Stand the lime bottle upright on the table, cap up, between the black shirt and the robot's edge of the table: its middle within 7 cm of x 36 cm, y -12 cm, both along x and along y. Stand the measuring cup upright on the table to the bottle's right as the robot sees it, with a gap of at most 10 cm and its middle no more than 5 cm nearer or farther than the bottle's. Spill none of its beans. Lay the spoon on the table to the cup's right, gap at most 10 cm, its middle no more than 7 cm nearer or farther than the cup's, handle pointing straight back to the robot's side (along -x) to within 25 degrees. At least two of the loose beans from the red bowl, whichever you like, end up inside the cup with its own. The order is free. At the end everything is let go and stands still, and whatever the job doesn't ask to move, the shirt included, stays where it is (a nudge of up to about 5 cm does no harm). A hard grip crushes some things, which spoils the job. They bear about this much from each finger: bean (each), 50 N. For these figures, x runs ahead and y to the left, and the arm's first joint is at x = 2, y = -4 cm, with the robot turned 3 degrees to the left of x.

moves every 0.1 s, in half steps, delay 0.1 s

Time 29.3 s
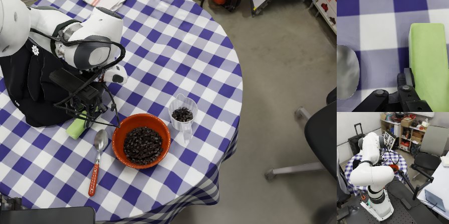C564 R430705340466580451418500557030e411567298

R500502500500500500471
R500502500500500500471
R500502500500500500471
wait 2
R498484500503496505490
R498466500509492508490
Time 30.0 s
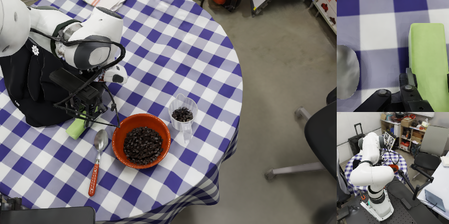C564 R430704340466580451417499556030e411565298

R494460497516486515490
R491468492520480522490
R486484487522480522490
R484486487522480522490
R480480488523478520490
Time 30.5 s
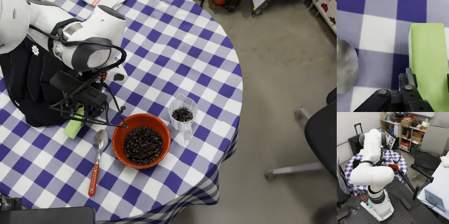C564 R428698338459581459411474538030e415557294

R482482489523478520490
R480488486523478520490
R481488484525480521490
R482488487525480519490
R480486486525480519490
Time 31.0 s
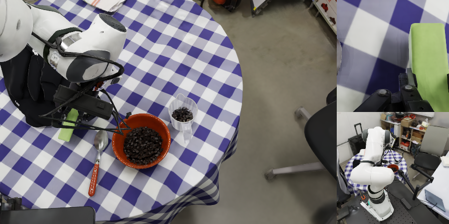C564 R423695335451581467413452512030e420550288

R480490486525478517490
R480490486527478517490
R481490484527480517490
R480488486527480517490
R480490486528480515490
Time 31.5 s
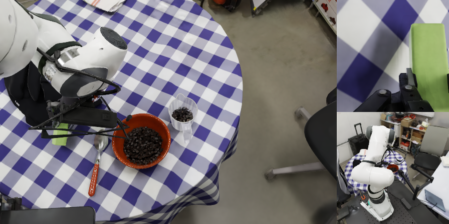C564 R418693332443579476423439481030e426545282

R478490486528480515490
R478490486528480515490
R483490485528480513490
R482490487530480514490
R478490486530480514490
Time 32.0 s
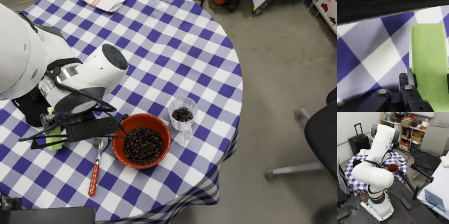C564 R413692328437576485439439450030e432543275

R480490486530482514490
R480490486530482512490
R480490486532482512490
R478492486531480510490
R480494486531482510490
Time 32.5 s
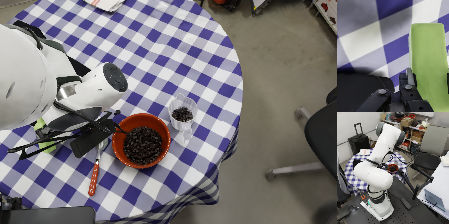C564 R408690324430571494457451424030e438543266

R480492486533482510490
R481492484533482510490
R483494483533482508490
R480496486533482508490
R478496486533484508490
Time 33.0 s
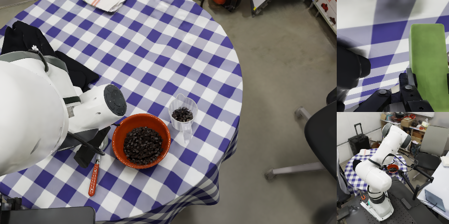C564 R403689321424565502475474407030e445546257

R481498484533484508490
R483500485531484506490
R489500492518492503490
R494506497508496501490
R496510499506496499490
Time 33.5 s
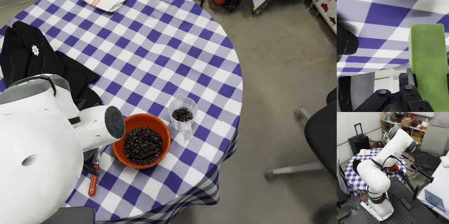C564 R400690318421560508485494401030e450550250

R494514497506496501490
R497514495506496501490
R499512496506496501490
R499510496506498501490
R498504498
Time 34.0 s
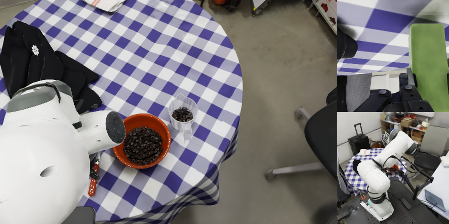C564 R399694318420559509488499401030e451554249

hold
R500496498
R498496498
R501498496
hold
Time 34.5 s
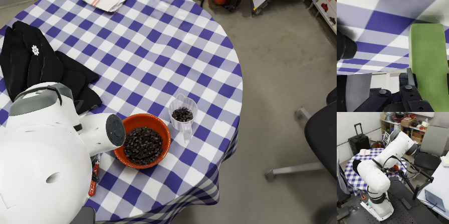C564 R399694318420559510488500401030e452555249

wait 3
R500504500
R500508500
R500510500
R500510502
R499510504
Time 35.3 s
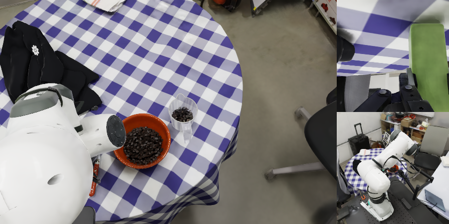C564 R399695317420559510488499401030e452555249

R499510504
R500512502
R500500500
hold
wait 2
R500502500500500500526
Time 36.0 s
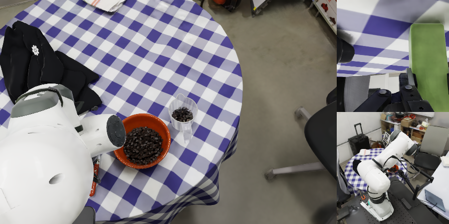C564 R399695317420559509488499401030e452556249

R500502500500500500526
R500500500500500500526
R500500500500500500519
R500500500500500500511
hold
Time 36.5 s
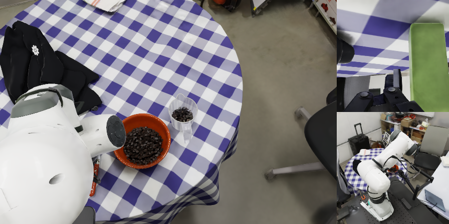C564 R399695317420559509488499401056e452555249

hold
hold
R513480498494504497500
R527460497491506492500
R540444495483512485500
R540444495477518482500
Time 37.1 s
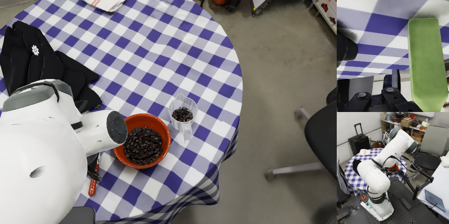C564 R404688317424564509482493402056e448547249

R547460497478518478500
R553470500478518478500
R560484503479520480492
R564492506479520480492
R566502506480522478485
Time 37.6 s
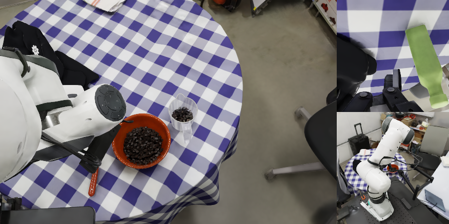C564 R420681317440579508461479410048e439531252

R566504506480522476492
R564506506482522476485
R566506506484522479492
R568506506484524479486
R568506506484524477493
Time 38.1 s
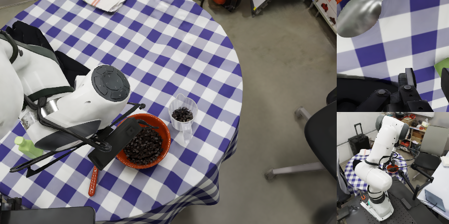C564 R438682320459591506438476425030e432527258

R566506506486524477494
R566506506488524477500
R568506504490526478500
R568504504490526476500
R536502503492514486500
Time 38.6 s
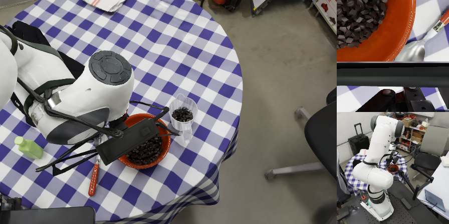C564 R456683322480598504418485445024e427526264

R532504504494512489500
R542504504494518487500
R546506502495516485500
R520504504498508491500
R518502503498506491500
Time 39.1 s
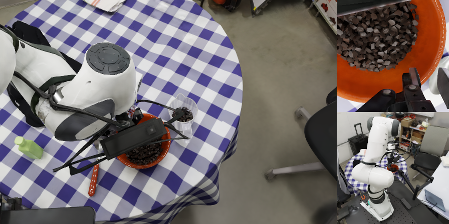C564 R464684323490600501411492455024e424527269

R522502500498510491500
R522504502498508491500
R516504501499506494500
R516504499499506496500
R516502501499506496500
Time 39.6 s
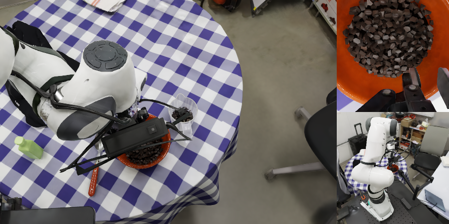C564 R469684323496600501408497462024e423528272

R516502503497506495500
R514504501497506493500
R506504499
hold
hold
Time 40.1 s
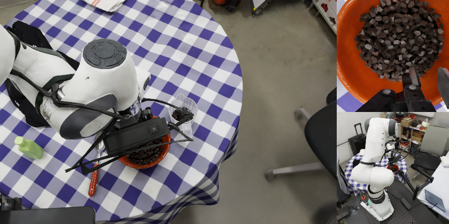C564 R471684324500600500406500465024e422529274

hold
hold
hold
R507516493500506500500
R513532486500512500500
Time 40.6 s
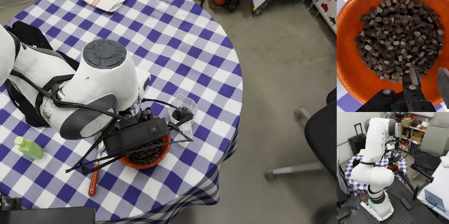C564 R471685323500600500406500467024e422530274

R515540486502522500500
R512536490502530500500
R507530497500530500500
R504526499500524500500
R504522501500520500500
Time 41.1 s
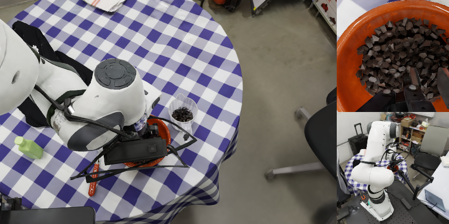C564 R474694320500600500400500490024e425536276

R502512500500512500500
R502510500500508500500
R500512502500510500500
R500516500500512500500
R502516502500514500500
